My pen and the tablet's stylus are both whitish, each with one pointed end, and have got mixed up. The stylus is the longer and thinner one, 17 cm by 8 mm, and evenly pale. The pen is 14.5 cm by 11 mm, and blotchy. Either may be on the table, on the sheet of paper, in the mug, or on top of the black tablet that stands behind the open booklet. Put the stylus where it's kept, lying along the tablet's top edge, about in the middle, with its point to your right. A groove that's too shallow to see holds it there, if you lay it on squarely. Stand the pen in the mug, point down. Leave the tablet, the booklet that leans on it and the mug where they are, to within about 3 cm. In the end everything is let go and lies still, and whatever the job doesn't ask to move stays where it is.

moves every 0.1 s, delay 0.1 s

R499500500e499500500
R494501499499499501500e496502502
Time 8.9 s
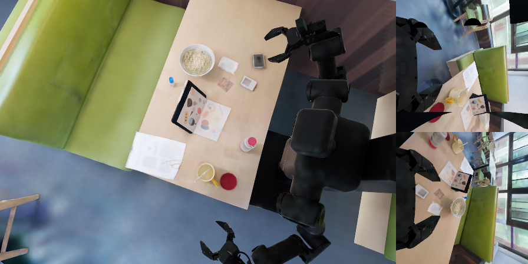C577 R578754412420559493491498600108e666767368 L508790201436557552564502576108e625771198

R488502498498497502500e492504504
R482502496498496503500e487505506
R476502494498494503500e482507508
R470503493497493503500e478507510
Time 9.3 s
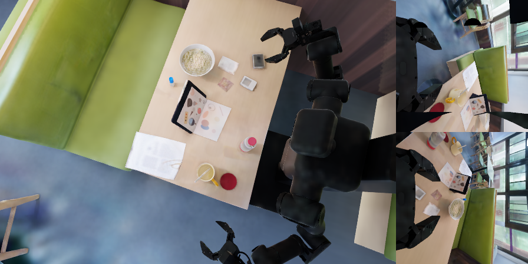C577 R573755411419557489486501599108e663769369 L508790201436557552564502576108e625771198

R464503490497491504500e474507511
R459503488497490504500e471507511
R455503485497489503500e467506513
R451502481498488503500e464505514
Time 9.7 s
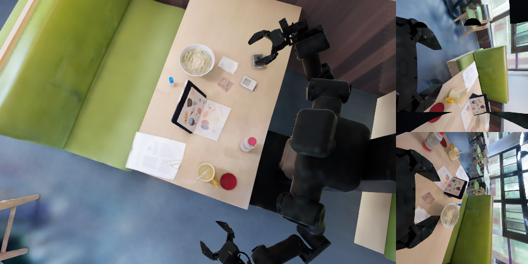C577 R561756408418553478476504597108e654771373 L508790201436557552564502576108e625771198

R448501476499487503500e462504513
R447500473500486502500e460501514
R446500469501485501500e459498514
R447500466503485500500e458496514
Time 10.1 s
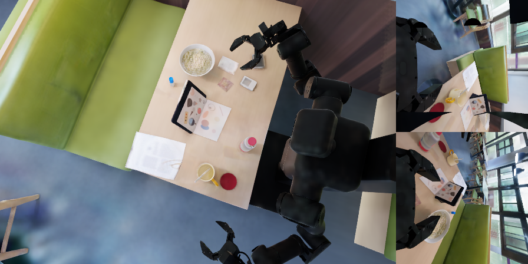C577 R540758399422550462459505591108e639773378 L508790201436557552564502576108e625771198

R448500464505485499500e457493514
R450501462506484498500e457490514
R452503462508484498500e458487513
R456504463510485497500e460484512
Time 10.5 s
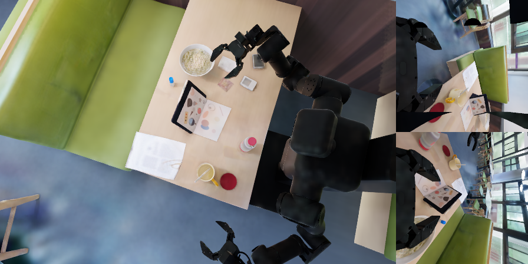C577 R520759385432554450441501581108e622770384 L508790201436557552564502576108e625771198

R461507465512486496500e461482512
R465509468514487495500e463480511
R468511473516488495500e465478510
R472512479517489495500e468476510
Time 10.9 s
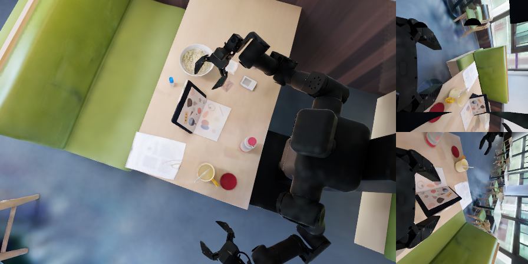C577 R502763369448568448425492565108e606762389 L508790201436557552564502576108e625771198

R476514487518491495500e472475509
R479516495519492495500e475475509
R482516501519493495500e477475508
R484515508519494495500e479475507
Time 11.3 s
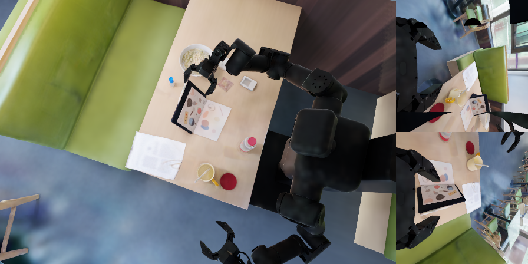C577 R493770365460583462416483552108e595753392 L508790201436557552564502576108e625771198

R487513514519496495500e482475507
R489512519519497495500e485476507
R491510523518497496500e487478506
R493508525516498496500e490480505
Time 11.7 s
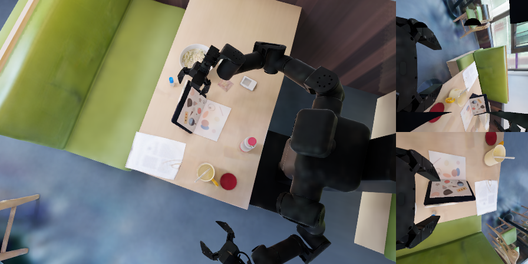C577 R488776371468593483412477541108e588744395 L508790201436557552564502576108e625771198

R494505526515499497500e492481505
R495503525513500497500e493483504
R497502523511500498500e495486503
R498500520509500498500e496489503
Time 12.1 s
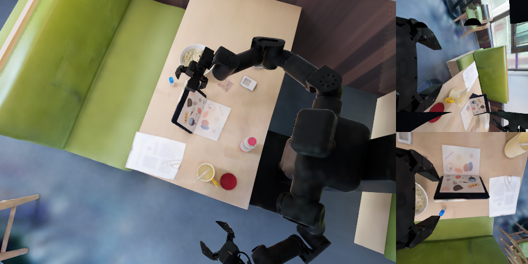C577 R486779381473596501410474535108e585737396 L508790201436557552564502576108e625771198

R498500515507500499500e497492502
R498499509504500499500e498495501
R500499504e499498500
R499499501
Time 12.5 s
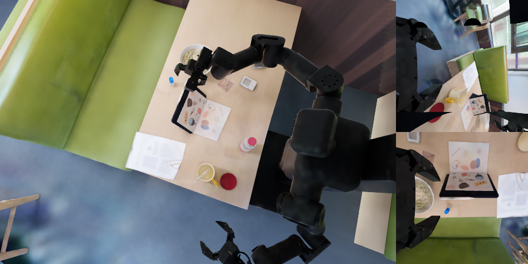C577 R486779386475596509410473534108e584734397 L508790201436557552564502576108e625771198

hold
hold
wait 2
R500500500500500501460
R500501501500500501460
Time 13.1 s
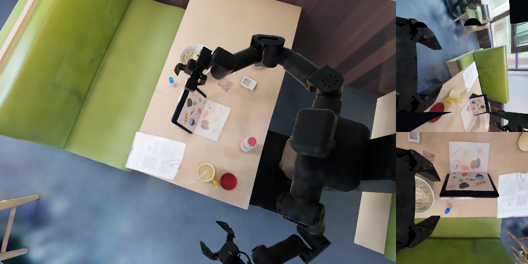C577 R485779386475596509410473533108e584734397 L508790201436557552564502576108e625771198

R500503501500500500460
R500503501500500500460e500491504
R500504500500500500460e500489505
R501501503501500500460
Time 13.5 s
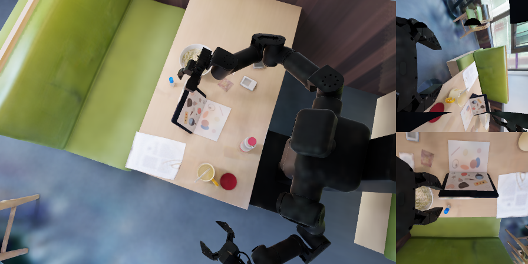C577 R485780385474596509410472533055e584733398 L508790201436557552564502576108e625771198

R500502501501500500471
R500503500500500500485
R500503500500500500494
R500503500e500493503
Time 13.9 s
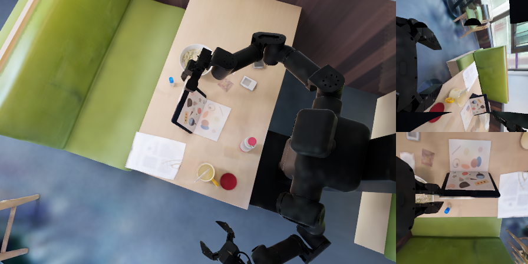C577 R485780386474596510410472533021e584731398 L508790201436557552564502576108e625771198

R500504500e500492503
R501501502
R501502501
R500503500
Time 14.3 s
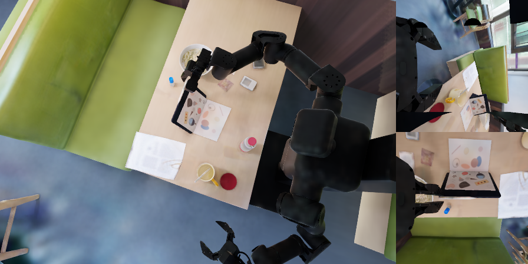C577 R485781386474596510410472533020e584730399 L508790201436557552564502576108e625771198

R500504501
R501505500
R501505499e501495502
R501505499e501495503
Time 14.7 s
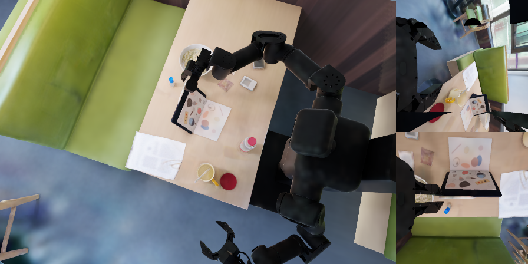C577 R484782386474596510410472533020e584730399 L508790201436557552564502576108e625771198

R500502502
R500502501
R500503500
R500503500
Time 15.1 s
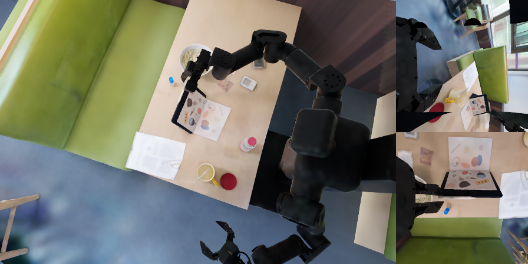C577 R484783387474596510410472533020e584729399 L508790201436557552564502576108e625771198

R500504499
R501505499
R501505499
R501505499
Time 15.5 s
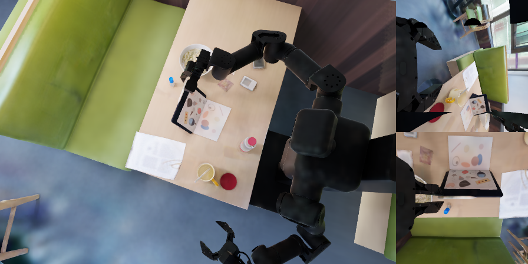C577 R484784387473596510410472533020e584729399 L508790201436557552564502576108e625771198

R500505499
R500506499
R501505499
R501505499
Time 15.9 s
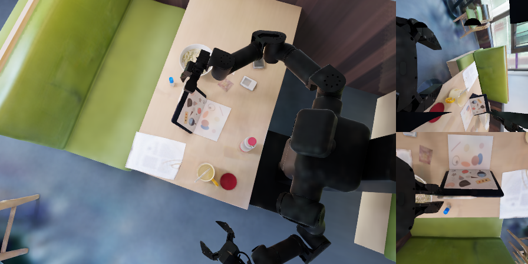C577 R484785387473596510410472533020e584729399 L508790201436557552564502576108e625771198

R501505499
R501505499
R500505499
R500505499
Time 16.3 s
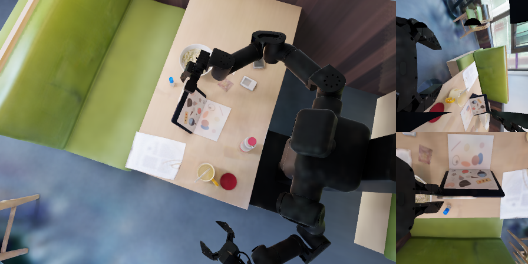C577 R484786387473596510410472533020e584730399 L508790201436557552564502576108e625771198

R501505498
R501504498
R500500500
hold
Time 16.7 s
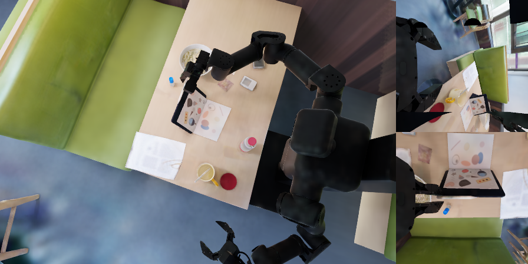C577 R483786387473596510410471533020e584730399 L508790201436557552564502576108e625771198

hold
hold
hold
R501501499499500499500
R502501498499500497500
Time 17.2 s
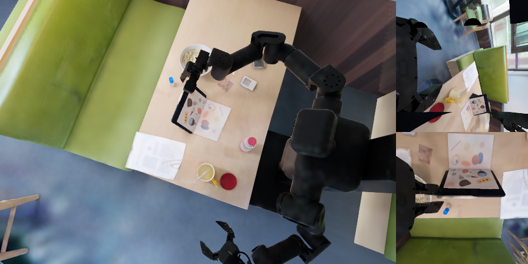C577 R483786387474596510410472533019e583730399 L508790201436557552564502576108e625771198

R503501498498500496500
R502500498498500496500
R501499500499501496500
R499500500
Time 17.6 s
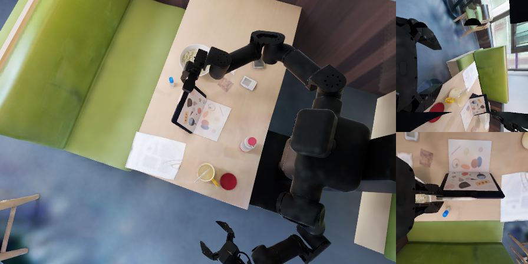C577 R484787387479598507408478534019e582729398 L508790201436557552564502576108e625771198

R499501500
R500502500
R500502500e501495502
R500502500e501495503
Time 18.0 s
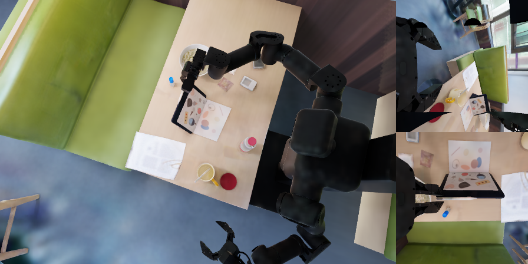C577 R484787386481598507408479534019e581728397 L508790201436557552564502576108e625771198

R500499503
R500499502
hold
hold
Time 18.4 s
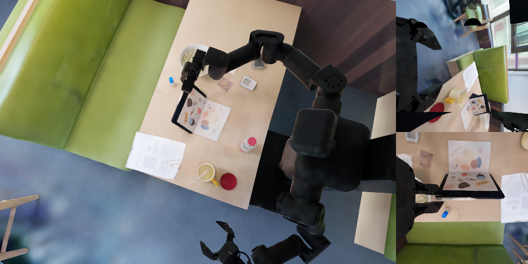C577 R484787386481598507408479534019e581727397 L508790201436557552564502576108e625771198

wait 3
R500499500
R500498500
hold
hold
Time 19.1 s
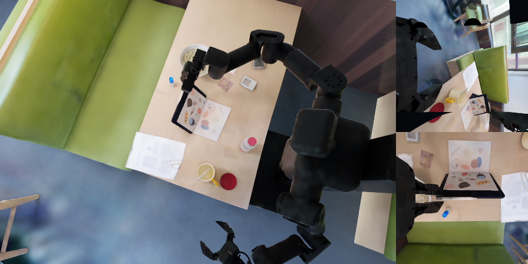C577 R484787386480598507408479534019e581727397 L508790201436557552564502576108e625771198

hold
hold
R500500500500500500481
R500500500500500500481
R500500500500500500488
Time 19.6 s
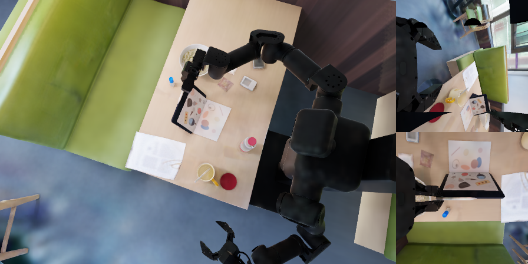C577 R484787386481598507408479534009e581727397 L508790201436557552564502576108e625771198

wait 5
R500499500
R500498500
R500497500
R499496500
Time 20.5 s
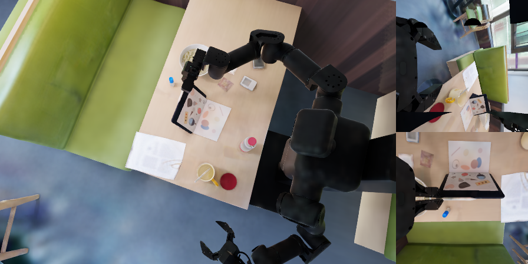C577 R484786386481598507408479534005e581727397 L508790201436557552564502576108e625771198

R499496500
R500497500
R500497500
R500496500e500492503
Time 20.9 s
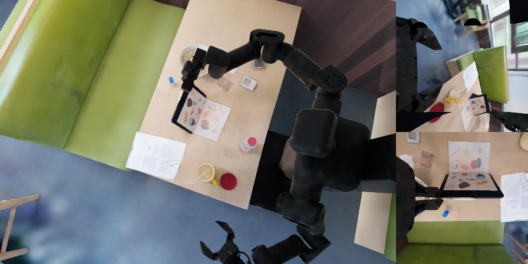C577 R484785386481598507408479534005e581726398 L508790201436557552564502576108e625771198

R499496500e500492503
R499495501
R500497500
R500498500
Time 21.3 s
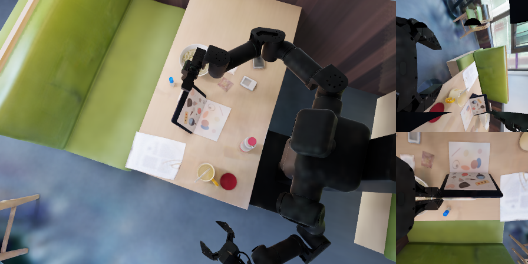C577 R484784387481598507408479534005e581724398 L508790201436557552564502576108e625771198

hold
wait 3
R502492499
R504485498
R509481497502494504496
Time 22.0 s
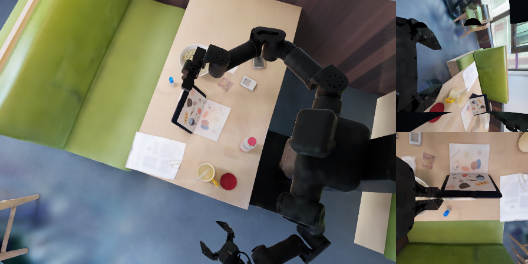C577 R485782386481598507408480534005e582723399 L508790201436557552564502576108e625771198

R514481496505488507496
R518483496505485507496
R520484494505485507496
R521484495505486507496
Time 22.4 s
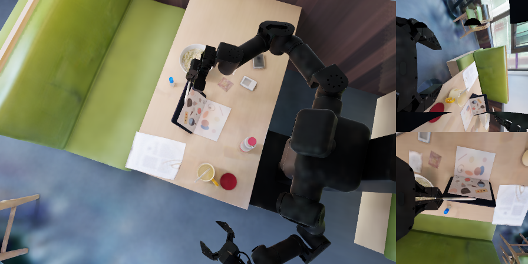C577 R491775384472595509406470517005e590721406 L508790201436557552564502576108e625771198

R521485494505486507496
R522486494505486507496
R523486494505486507496
R519489495504488506496
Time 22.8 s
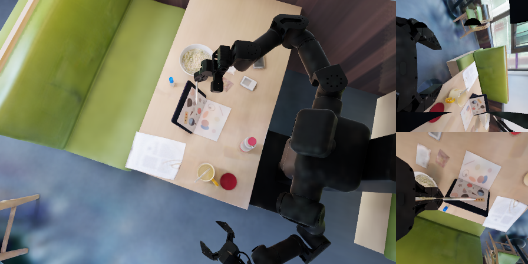C577 R499769382460591509408460495005e604719412 L508790201436557552564502576108e625771198

R515492496503491504496
R512494496503493503496
R511494496503493503496
R506497498502496502496
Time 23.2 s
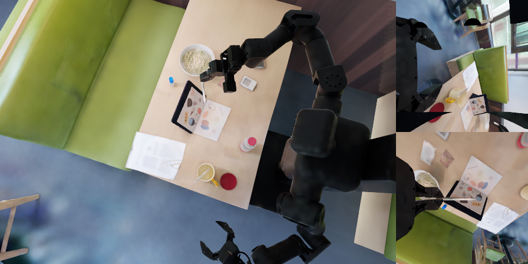C577 R505765380454588507412456481005e613717415 L508790201436557552564502576108e625771198

R506497499501497502496
R507497497501495503496
R508496498502495503496
R508497498502496502496
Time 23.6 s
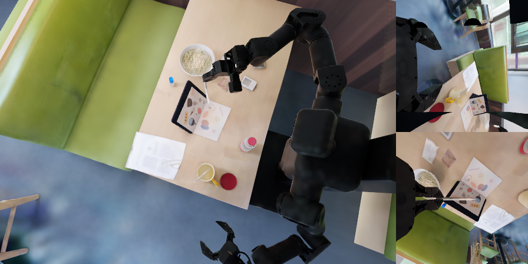C577 R508764379450587506415453475005e618715416 L508790201436557552564502576108e625771198

R507497497502496502496
R506497498501496502496
R504497499501496502496
R504498499501497501496
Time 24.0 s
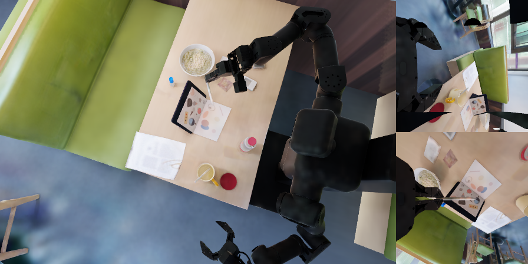C577 R511763379448585505418452469005e623714417 L508790201436557552564502576108e625771198

R505499498501497501496
R504498498501497501496
R504499498501498501496
R503499498501498502496
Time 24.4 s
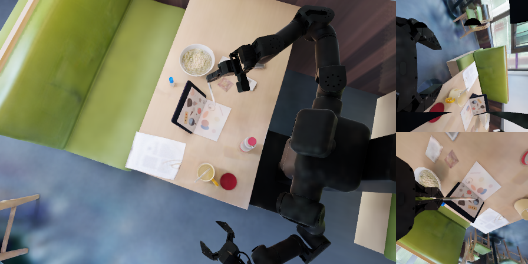C577 R512762378447585504420451466005e625713417 L508790201436557552564502576108e625771198

R503499498
R504499499501498501496
R503499499
R502500500501498501496
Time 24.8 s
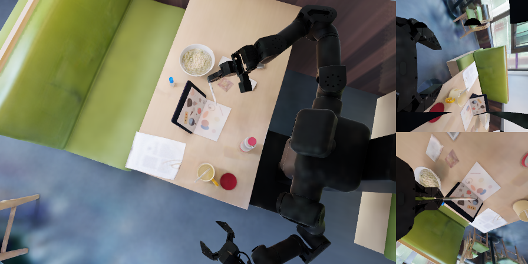C577 R514762378445584504421450463005e627712417 L508790201436557552564502576108e625771198

R502500498
R503500499
R503499499500498501496
R502499499
